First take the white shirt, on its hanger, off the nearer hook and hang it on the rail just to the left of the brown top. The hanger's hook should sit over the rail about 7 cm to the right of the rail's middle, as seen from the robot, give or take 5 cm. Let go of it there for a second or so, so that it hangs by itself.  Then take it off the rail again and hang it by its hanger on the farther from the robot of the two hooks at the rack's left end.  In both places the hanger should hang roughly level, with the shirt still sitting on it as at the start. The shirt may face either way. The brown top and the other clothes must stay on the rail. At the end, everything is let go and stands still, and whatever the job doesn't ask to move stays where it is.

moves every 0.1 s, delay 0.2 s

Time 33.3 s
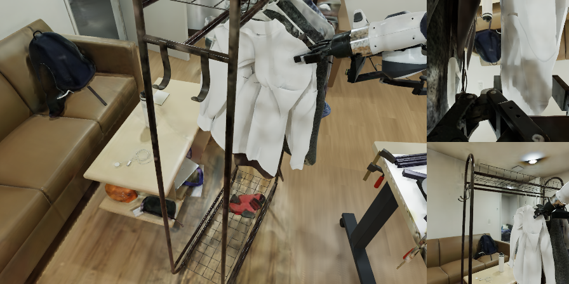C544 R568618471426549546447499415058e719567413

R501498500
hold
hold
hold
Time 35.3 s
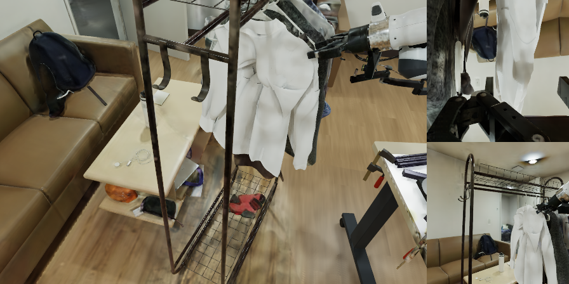C544 R575611466424547545448498414073e731567409

R503502501
R502501501
hold
hold
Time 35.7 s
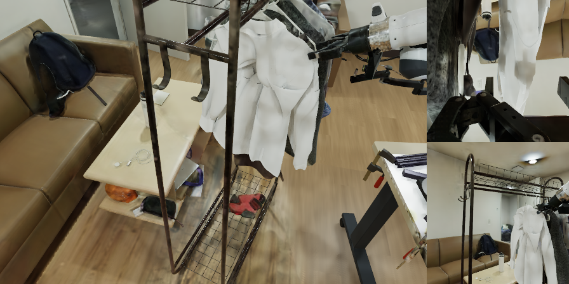C544 R576612466425548546447499415073e731568409

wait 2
R492504503501500501500
R485508508
R478512512502500502500
R471514515502500504500
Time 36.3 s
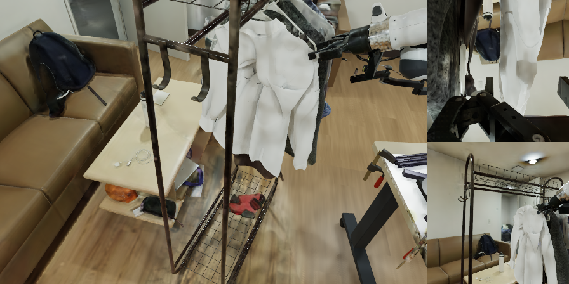C544 R576612466426548547447500415073e731568409

R469511514501500504500
R469509513499499504500
R473505509498498504500
R477502506498498504500
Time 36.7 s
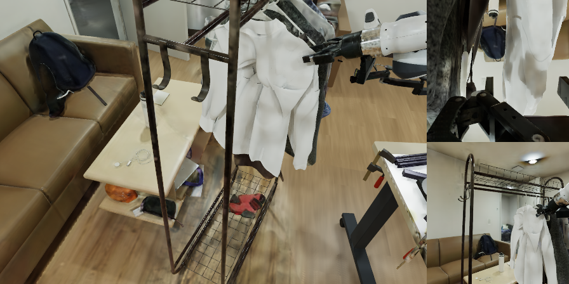C544 R573616469427547550445504417073e725567408

R482500504498498503491
R485500502497498503491
R488499501497498503494
R489500501498498503500
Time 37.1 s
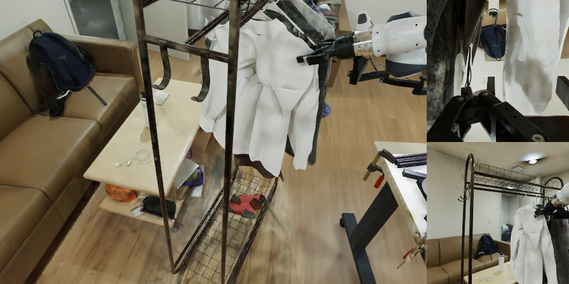C544 R570618471427546550445503417067e721567410

R489500500498498503500
R489500501498498503500
R490500501498498502500
R493501501
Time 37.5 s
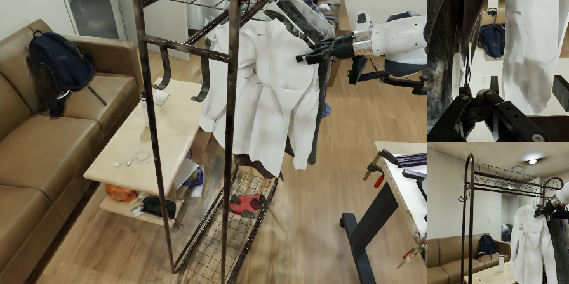C544 R569617471426546550445502416064e720567410

R495501501
R498500500
R500499499500500500460
R502499499500500500460
